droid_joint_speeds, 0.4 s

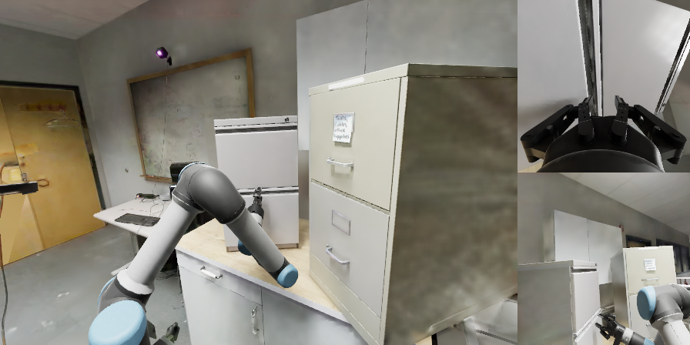R joints -207 -50 108 -269 -45 -63, 659 8 333, 86 35 36, -31 -20 93, 47. Camera -184 -544 678, 81 53 -23, 54 -84 -5

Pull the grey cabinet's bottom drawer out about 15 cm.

[0.07, 0.00, -0.07, 0.11, -0.06, -0.05, 0.45]
